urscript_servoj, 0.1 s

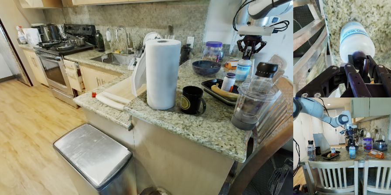R joints -23 17 -8 -94 -5 116 49, 571 -356 149, 2 -15 -99, 98 20 -1, 27. Camera 266 594 381, 69 -51 -52, -60 -80 -2
servoj([-0.3952, 0.2901, -0.1376, -1.6339, -0.0915, 2.0227, 0.8615])
rq_move(177)

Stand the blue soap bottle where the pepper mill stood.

servoj([-0.3949, 0.2799, -0.1386, -1.6693, -0.0952, 2.0628, 0.8642])
rq_move(255)
